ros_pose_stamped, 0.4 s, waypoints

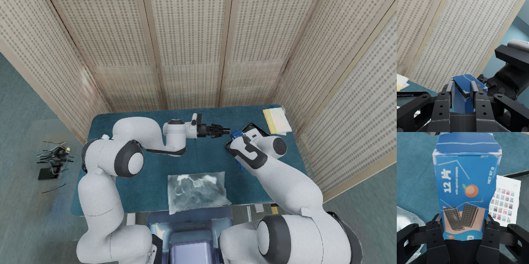R 437 -291 221, 44 24 -87, 47 -88 0, 48. L 514 -215 285, -9 -100 4, -86 10 50, 24. Camera -80 -40 1192, 55 -2 -84, -4 -100 0
right_pose: {position: {x: 0.4371, y: -0.2913, z: 0.2211}, orientation: {x: -0.937, y: -0.236, z: -0.250, w: 0.064}}
right_gripper: {position: 0.0476}
left_pose: {position: {x: 0.5136, y: -0.2150, z: 0.2851}, orientation: {x: 0.584, y: -0.370, z: 0.332, w: 0.642}}
left_gripper: {position: 0.0236}

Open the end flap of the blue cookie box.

right_pose: {position: {x: 0.4361, y: -0.2891, z: 0.2202}, orientation: {x: -0.936, y: -0.239, z: -0.249, w: 0.065}}
right_gripper: {position: 0.0474}
left_pose: {position: {x: 0.4972, y: -0.2193, z: 0.3261}, orientation: {x: 0.583, y: -0.373, z: 0.333, w: 0.641}}
left_gripper: {position: 0.0235}
